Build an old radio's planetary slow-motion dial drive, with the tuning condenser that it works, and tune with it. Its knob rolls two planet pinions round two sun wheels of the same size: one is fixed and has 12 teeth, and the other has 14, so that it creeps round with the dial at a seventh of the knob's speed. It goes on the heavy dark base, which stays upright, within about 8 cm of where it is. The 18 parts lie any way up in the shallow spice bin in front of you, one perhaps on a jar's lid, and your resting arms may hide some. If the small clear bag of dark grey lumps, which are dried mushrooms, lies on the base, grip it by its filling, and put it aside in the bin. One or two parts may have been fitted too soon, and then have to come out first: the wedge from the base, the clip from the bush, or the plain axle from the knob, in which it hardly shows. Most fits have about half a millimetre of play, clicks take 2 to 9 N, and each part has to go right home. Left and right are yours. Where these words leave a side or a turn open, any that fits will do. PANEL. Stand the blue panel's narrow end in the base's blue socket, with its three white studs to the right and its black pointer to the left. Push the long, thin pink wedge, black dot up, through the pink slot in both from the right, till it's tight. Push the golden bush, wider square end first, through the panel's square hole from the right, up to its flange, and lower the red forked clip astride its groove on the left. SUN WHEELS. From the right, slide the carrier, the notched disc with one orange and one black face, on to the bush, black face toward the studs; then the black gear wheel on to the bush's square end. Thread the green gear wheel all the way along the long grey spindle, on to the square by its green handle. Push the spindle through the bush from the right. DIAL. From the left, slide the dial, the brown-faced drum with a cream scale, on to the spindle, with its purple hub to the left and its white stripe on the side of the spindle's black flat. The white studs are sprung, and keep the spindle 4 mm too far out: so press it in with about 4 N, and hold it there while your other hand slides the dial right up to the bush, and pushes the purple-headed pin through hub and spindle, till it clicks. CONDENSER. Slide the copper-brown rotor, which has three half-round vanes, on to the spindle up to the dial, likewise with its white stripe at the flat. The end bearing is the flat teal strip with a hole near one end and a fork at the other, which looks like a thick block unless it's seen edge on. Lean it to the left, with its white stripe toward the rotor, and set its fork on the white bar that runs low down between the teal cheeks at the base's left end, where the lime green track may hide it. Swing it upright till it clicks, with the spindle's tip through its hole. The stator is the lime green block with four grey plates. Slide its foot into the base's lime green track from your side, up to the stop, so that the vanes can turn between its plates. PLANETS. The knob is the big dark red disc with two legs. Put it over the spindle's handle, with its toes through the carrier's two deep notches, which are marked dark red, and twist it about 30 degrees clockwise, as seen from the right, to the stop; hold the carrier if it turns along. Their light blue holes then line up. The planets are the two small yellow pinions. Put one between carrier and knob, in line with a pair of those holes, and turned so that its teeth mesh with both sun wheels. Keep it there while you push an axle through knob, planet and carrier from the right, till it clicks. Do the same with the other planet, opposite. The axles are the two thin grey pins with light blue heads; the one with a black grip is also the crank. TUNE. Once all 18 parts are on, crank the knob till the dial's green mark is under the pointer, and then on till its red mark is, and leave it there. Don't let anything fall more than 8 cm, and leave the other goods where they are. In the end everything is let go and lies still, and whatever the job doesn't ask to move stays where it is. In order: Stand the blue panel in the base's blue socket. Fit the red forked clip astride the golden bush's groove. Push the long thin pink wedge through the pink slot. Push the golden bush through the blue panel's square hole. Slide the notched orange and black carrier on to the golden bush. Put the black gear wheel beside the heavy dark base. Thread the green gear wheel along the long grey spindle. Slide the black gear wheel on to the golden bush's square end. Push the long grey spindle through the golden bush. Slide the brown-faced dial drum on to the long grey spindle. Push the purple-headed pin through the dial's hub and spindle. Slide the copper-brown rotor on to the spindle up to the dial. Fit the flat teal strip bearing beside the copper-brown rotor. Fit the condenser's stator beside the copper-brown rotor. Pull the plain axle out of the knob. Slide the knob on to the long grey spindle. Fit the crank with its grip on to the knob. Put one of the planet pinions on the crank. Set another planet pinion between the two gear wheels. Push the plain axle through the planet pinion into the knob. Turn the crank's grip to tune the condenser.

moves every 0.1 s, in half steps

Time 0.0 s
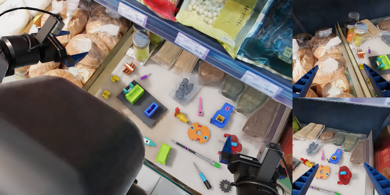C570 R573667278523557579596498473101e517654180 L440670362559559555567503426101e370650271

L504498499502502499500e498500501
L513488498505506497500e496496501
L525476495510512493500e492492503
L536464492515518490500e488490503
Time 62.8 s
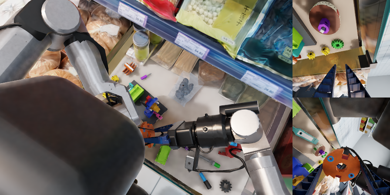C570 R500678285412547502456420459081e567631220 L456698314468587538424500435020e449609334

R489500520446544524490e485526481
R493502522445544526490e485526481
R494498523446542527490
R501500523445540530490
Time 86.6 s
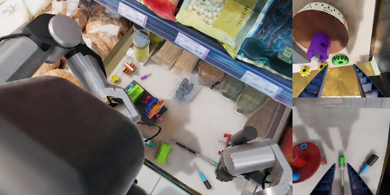C570 R564715265503600498451500413025e570623205 L455716318468587538425500434056e444621333

hold
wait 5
R500510500 L498510504
R500520500 L493518507
R499526498 L490522510
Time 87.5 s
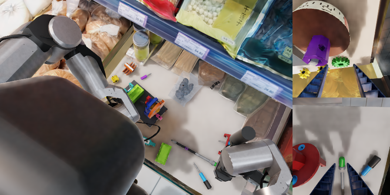C570 R564718265503600498451500413025e570624205 L454718319468587538424500435056e443622333

R499526498503498501500 L490522510
R499522498 L491518508
R499518496 L492514506e482522498
R499510498498500501476 L497508502500500500460e484520498
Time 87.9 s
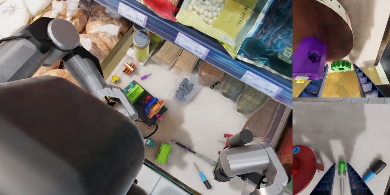C570 R565722265503600499451501413019e569626205 L453721321468587538424500435049e441625332

R499502498498500501476 L496504498500498500460
R498500501500500500488 L501500502500500500460
R500500500500500500488 L501500502500500500460
R498500501500500500488 L500500500500500500460
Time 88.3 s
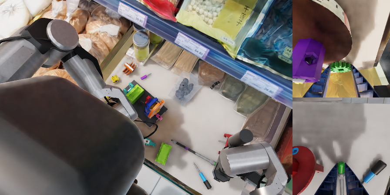C570 R565722265503600499451500413014e569626205 L453721321468587538424500435043e440626332

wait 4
R500500500500500500514
R500500500500500500510
R500500500500500500506
hold
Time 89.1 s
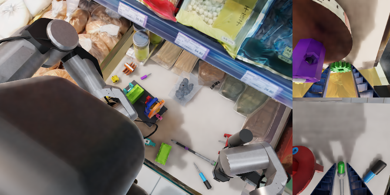C570 R564722265503600499451500413023e569626206 L453721321468587538424500435043e440626332

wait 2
L499490498
L498482497
R500490500 L510450500514492488490
R500480500 L520424501525482476490
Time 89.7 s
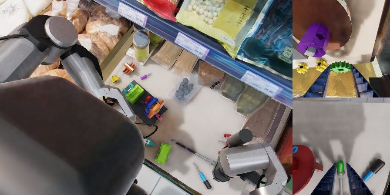C570 R564721265502600498451500413023e569626206 L453714320470586542428509431043e440622334

R501460509501496497500 L494404502517460486490
R502446518501494494500 L459392504506436498490
R502460564502476482500 L448394502501424504490e459428535
R502482603501458470500 L443400495496424508490e452422533
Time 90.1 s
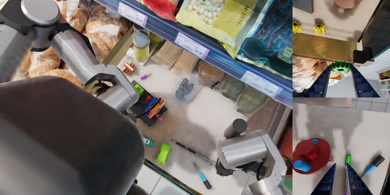C570 R565713273513599499463504407023e570625212 L444693319452584527468512406043e434613339

R491492625504452471500 L452414487496426512490
R496492619503454469500 L458430473496424515490
R497492616502454467500 L465446456495424518490
R495492617502454467500e464524590 L470456448497426521490e473470506
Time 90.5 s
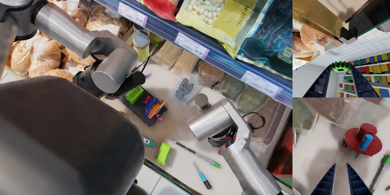C570 R565712297535593510499511401023e565631232 L435679311436577492523509403043e425605342

R497492616500454468500e460520583 L474464438496428522490e477472506
R496494614501456470500 L479468437497428524490
R497494616503456469500 L482476430494426526490
R498494615502454467500 L481480426494426526490
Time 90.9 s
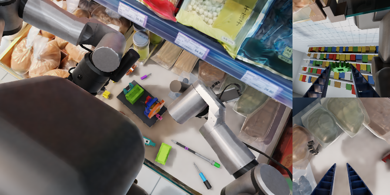C570 R564710322550583526535508407023e557634248 L431672296439564454569515429043e417602343

R499494609500456468500 L480478424494426526490e430488500
R500496604501460470500 L480476424494428526490e416484494
R506504566501476480500 L481480433498428528490
R510512529500492493500 L483482436498428526490
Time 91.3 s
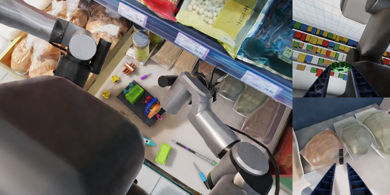C570 R565711339556573539556501417023e549634257 L428668281462552424592530475043e399599341

R511508509 L488490457508428526490
R504502502e493508497 L491498477516430528490
R503500501e495510496 L498510511529436529490
R502504496 L503518539539442532490
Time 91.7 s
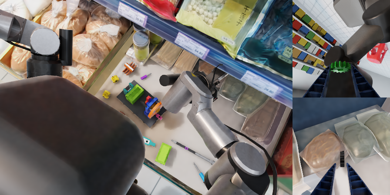C570 R565711340556573540557501418023e548635257 L427668279491561421583549528043e381590334

R502502496 L515528572547452533490
L523534591551458536490
L549528583536452538490e519506514
L569520569521446541490e543526531
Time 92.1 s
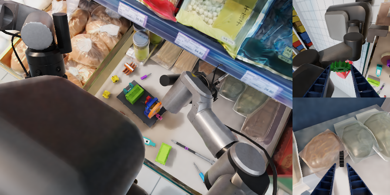C570 R566711340556573539557501418023e548635257 L433674294495579439552554566043e379585332

L584512545503442539490
L595504525488440535490
L600498512477438530490
L600496505471438529490
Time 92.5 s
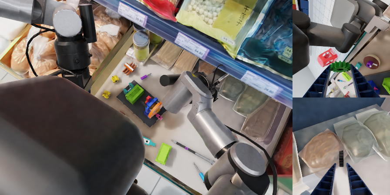C570 R566711340556573539557501418023e548635257 L455675300504572431495569572043e392593339

L593496505471436529490
L585496505471436529490
L566494511470436530490e504532502
L552494516470436530490e488528496
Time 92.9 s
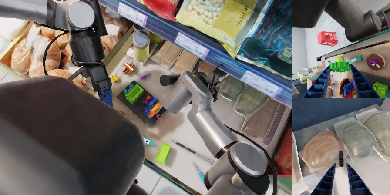C570 R566711340556573539557501418023e548635257 L471673302526559423448575541043e397598341

L536492521470436530490
L522490526471438532490
L507492532472438534490
L497492531471438532490
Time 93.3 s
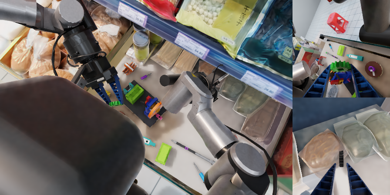C570 R566711340556573539557501418023e548635257 L476671308548551429423563493042e390598339

L489492534471436532490
L485492535470436535490
L480492535470438535490
L479490536472438534490e450472469
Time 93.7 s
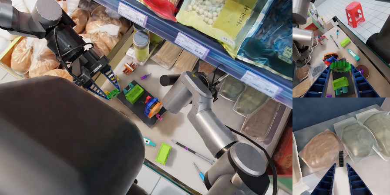C570 R566711340556573539557501418023e548635257 L474669315564552443423539448042e381592334

L483496536471442532490e459476472
L486502533471446529490
L493518522476464521490
L501528512482482512490
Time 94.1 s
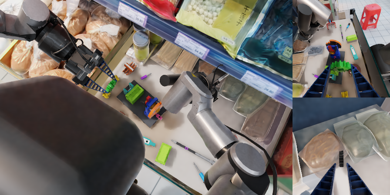C570 R566711340556573539557501418023e548635257 L472670322572556458444510418042e375588330

L503520505490492507490
L501506502
hold
hold
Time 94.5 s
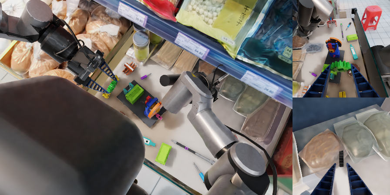C570 R566711340556573539557501418023e548635257 L472672322571556458447505415042e377589331

hold
R506508505
R513516508
R516520509500502500500
R514520510
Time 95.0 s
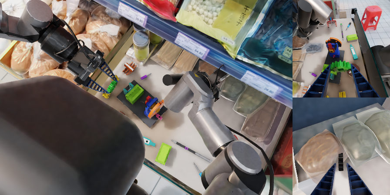C570 R568714341556573539556501417023e547635258 L472672322571556458447505415042e377589331

R511516509
R510512508
R506506505499500498478
R501502504499500498478
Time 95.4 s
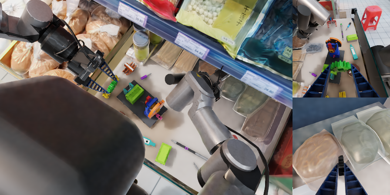C570 R570717342557573538556500417011e545636259 L472672322571556458447505415042e377589331

R498498504500500500491
R498498501500500500491
R500498500500500500491
R501500502
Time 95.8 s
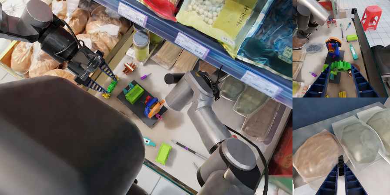C570 R570716343557573538556500417011e545636259 L472672322571556458447505415042e377589331

hold
hold
hold
R494492499
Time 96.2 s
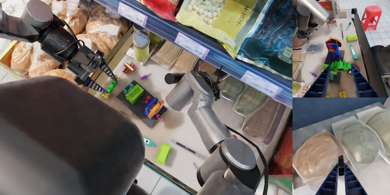C570 R570716342557573538556500417011e545636259 L472672322571556458447505415042e377589331

R492484496
R483466485
R475454478499502503491
R455472444495512518491
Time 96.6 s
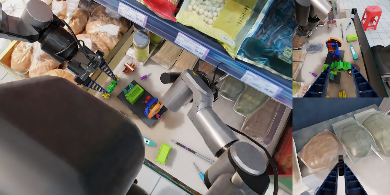C570 R565710338555575536554500416011e549634257 L472672322571556458447505415042e377589331

R443488413489522530491
R440498398485524532491
R439496399488524532491e519520453
R437500397486524533491e515524451
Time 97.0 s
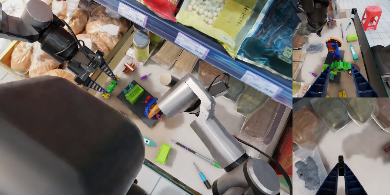C570 R553708320543588521540502409011e554635250 L472672322571556458447505415042e377589331

R436502396485526535491
R451512414488520528491
R461524432491516523491
R480526460495510511491
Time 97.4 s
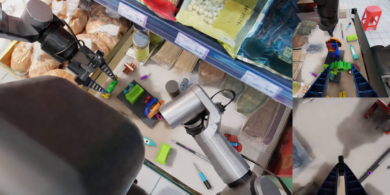C570 R542712301525597507525500403011e556639241 L472672322571556458447505415042e377589331

R495524486
R499514498e506490505
R501506497e509488506
R508498502
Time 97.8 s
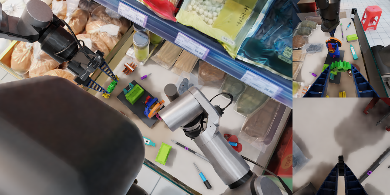C570 R541714300525597506525500403011e557639241 L472672322571556458447505415042e377589331

hold
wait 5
R500504500498500501491
R500508500497500502491
R497508502496500505491
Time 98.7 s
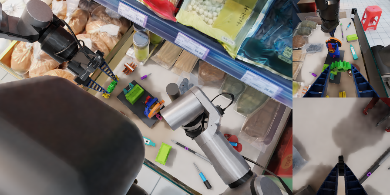C570 R542715300524597505524499403011e557639241 L472672322571556458447505415042e377589331

R495508503496500505491
R498508504497500502491e505486514
R497508502497498502491e506484515
R504502502498498501540
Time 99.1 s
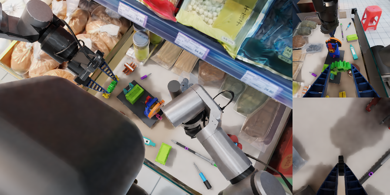C570 R541716300522598503525497403016e557637243 L472672322571556458447505415042e377589331

R503502501498500501540
R499500498500500500535
R498500501500500500515
hold
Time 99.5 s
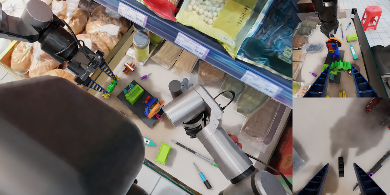C570 R541717300521598502525497403055e557637243 L472672322571556458447505415042e377589331

hold
hold
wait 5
R497490499
R494480499
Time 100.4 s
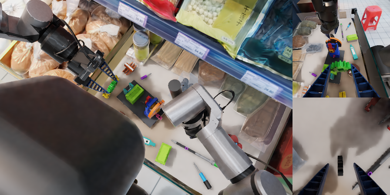C570 R541716300521598501525496403055e557636243 L472672322571556458447505415042e377589331

R496472501506478498500
R499470498511456498500
R503484493514440495500
R506496491515432494500
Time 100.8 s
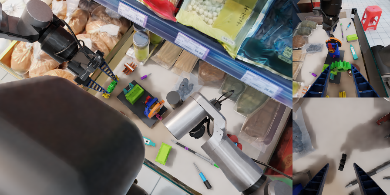C570 R540711300520596518558503418055e563632237 L472672322571556458447505415042e377589331

R504502485513432494500
R505502487513432494500
R504502485514432495500
R506502484515432494500
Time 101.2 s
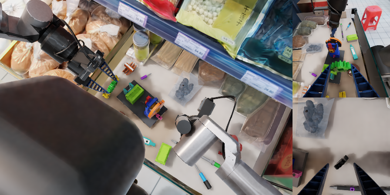C570 R541711299509592537591507460055e570625225 L472672322571556458447505415042e377589331

R506502484514432493500
R506502484513434494500
R508502487513436494500
R512504489513438494500
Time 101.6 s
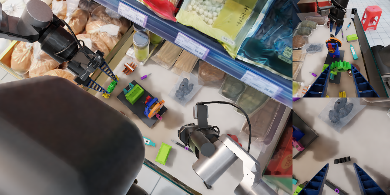C570 R541711297491588547599504512055e574616216 L472672322571556458447505415042e377589331

R509510496508462497500e504484488
R509516503503484498500e499506498
R498510504503494501500
hold
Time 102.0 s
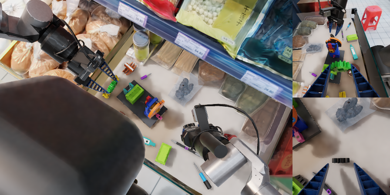C570 R542713298486586548597502525055e574615215 L472672322571556458447505415042e377589331

hold
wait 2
R499508506
R497518509498500501500
R495522511
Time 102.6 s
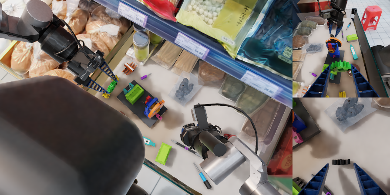C570 R542715299485586548597503525055e574616216 L472672322571556458447505415042e377589331

R496520512
R498518511
R498516508
R499508503500500500460
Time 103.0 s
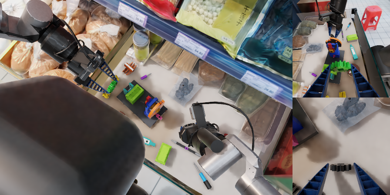C570 R541718301485586548597503525049e573619219 L472672322571556458447505415042e377589331

R499502498500500500460
R501502497500500500460
R499502498498500501460
R499502498498500501460
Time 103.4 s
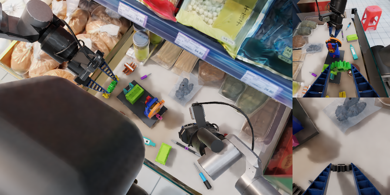C570 R541719301485586548597503525043e573619219 L472672322571556458447505415042e377589331

R502502499
hold
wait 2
R501492497
R499482496
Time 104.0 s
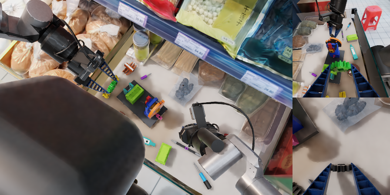C570 R541718300485587547597503525043e573619219 L472672322571556458447505415042e377589331

R490468500495520503490
R483458504490540507490
R471466510485552510490
R469476511479560512490
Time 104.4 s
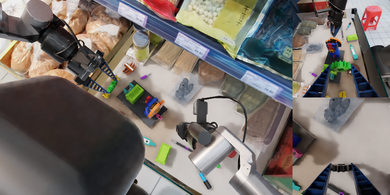C570 R540713299495591542600508496043e572620220 L472672322571556458447505415042e377589331

R466478514480564514490
R468478517481564511490
R467480515482564510490e466544557
R469478519484566508490e462544558
